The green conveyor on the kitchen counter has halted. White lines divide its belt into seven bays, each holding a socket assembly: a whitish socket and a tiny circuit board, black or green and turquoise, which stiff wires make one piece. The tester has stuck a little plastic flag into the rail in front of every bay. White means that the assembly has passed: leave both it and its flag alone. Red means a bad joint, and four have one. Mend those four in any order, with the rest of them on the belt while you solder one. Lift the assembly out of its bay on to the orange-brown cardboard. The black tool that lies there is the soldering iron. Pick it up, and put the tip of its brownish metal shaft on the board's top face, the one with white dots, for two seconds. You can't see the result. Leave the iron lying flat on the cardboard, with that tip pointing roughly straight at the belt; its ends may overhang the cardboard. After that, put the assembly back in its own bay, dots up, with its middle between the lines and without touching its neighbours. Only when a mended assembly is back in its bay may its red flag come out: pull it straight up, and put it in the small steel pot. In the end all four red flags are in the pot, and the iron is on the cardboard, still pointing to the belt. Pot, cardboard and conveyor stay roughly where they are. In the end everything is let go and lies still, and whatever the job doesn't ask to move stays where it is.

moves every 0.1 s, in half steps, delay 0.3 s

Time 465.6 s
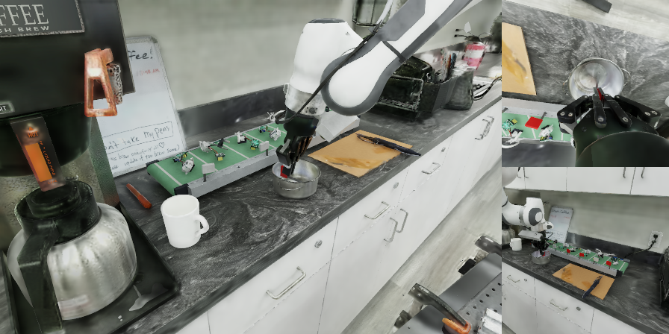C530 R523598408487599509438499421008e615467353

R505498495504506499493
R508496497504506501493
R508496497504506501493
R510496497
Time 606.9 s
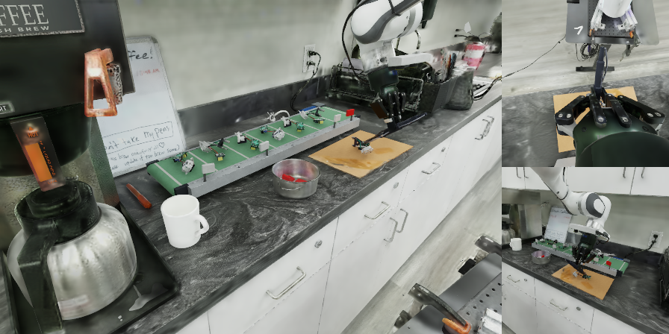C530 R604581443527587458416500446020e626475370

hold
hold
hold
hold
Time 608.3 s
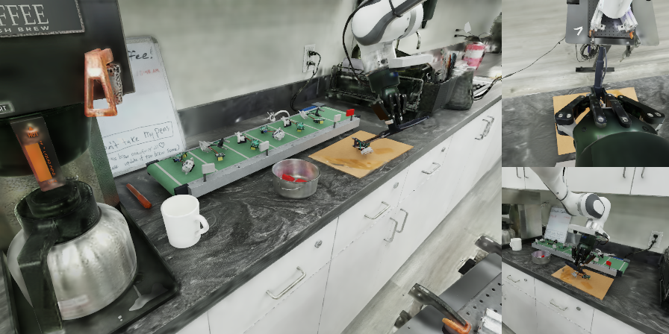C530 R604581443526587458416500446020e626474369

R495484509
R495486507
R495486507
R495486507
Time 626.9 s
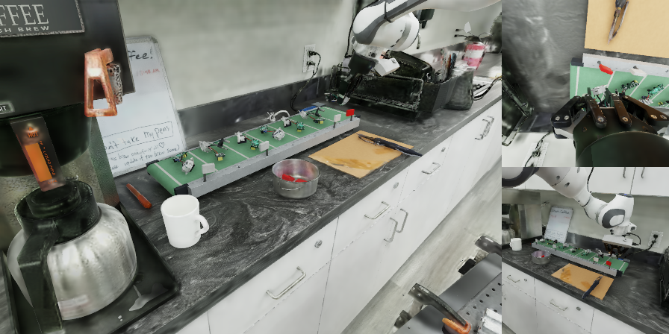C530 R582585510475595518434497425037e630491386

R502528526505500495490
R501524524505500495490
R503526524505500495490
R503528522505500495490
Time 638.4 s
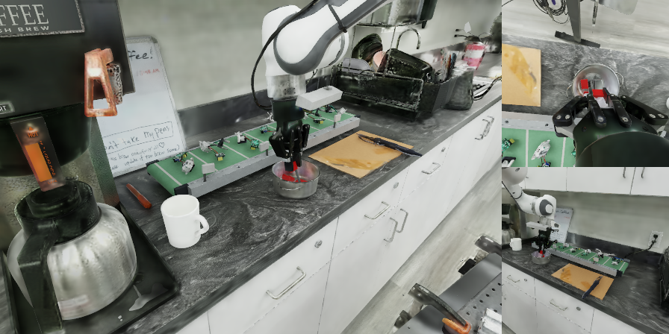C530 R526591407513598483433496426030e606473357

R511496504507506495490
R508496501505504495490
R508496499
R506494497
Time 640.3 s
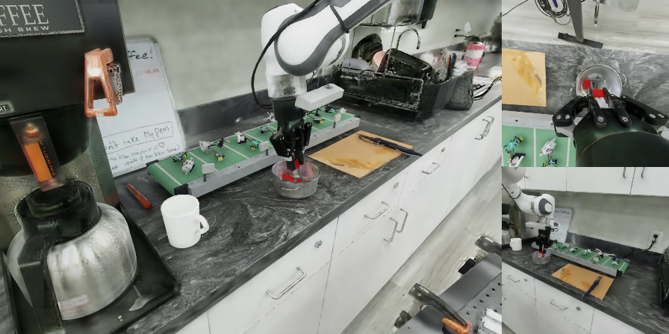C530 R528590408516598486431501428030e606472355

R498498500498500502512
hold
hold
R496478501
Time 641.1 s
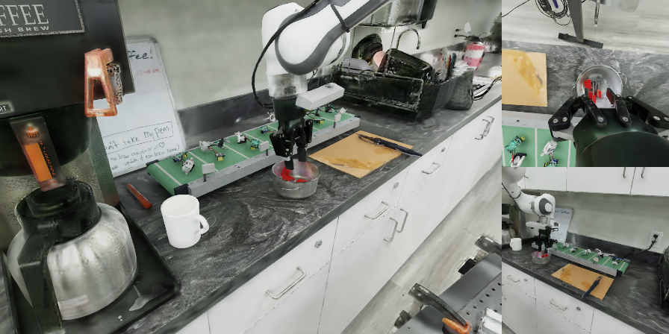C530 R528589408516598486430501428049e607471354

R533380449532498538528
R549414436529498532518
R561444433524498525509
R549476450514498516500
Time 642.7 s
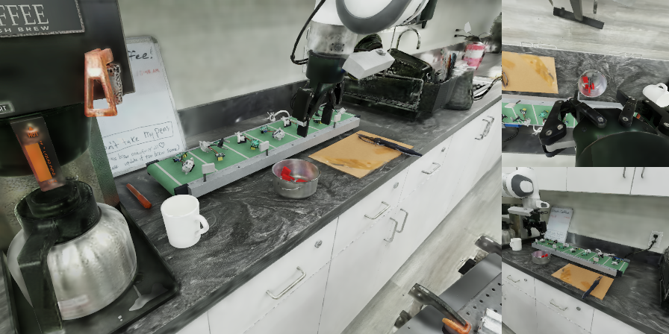C530 R534565400494600506431500428089e626457325

hold
hold
hold
hold
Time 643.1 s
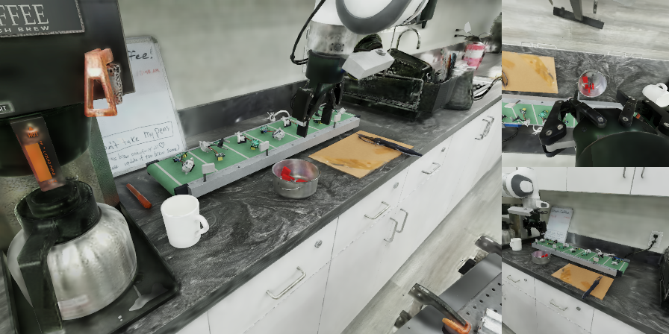C530 R534565400494600506431500428089e626457325

hold
hold
hold
hold
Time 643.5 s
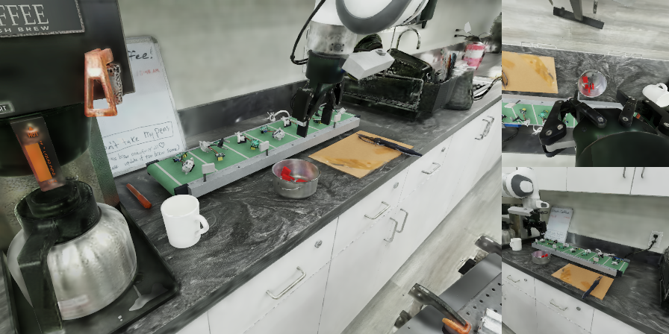C530 R534565400494600506431500428089e626457325

hold
hold
hold
hold
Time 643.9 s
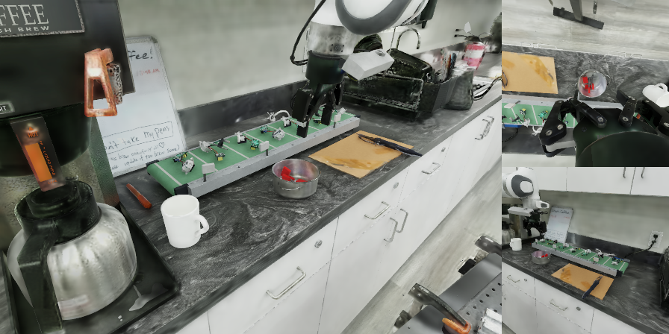C530 R534565400494600506431500428089e626457326

done
